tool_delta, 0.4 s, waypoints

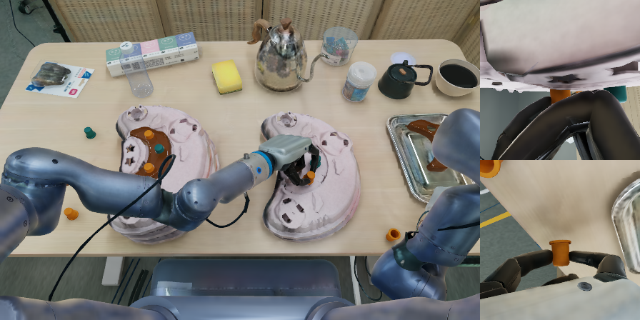R 431 654 232, 34 93 -16, 43 0 90, 16, tips 3 100 108, -10 117 139, -19 80 94, -33 81 77, -49 81 65. L 148 620 330, 71 59 -39, 52 -5 85, 16, tips 12 97 108, 35 114 136, 34 77 90, 45 78 69, 61 79 61. Camera 700, -1 86 52, 100 1 0

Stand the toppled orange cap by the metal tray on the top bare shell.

R508500513474458459484t500500500i500499500 L500501499500500500484t500500500i500500500r500500500
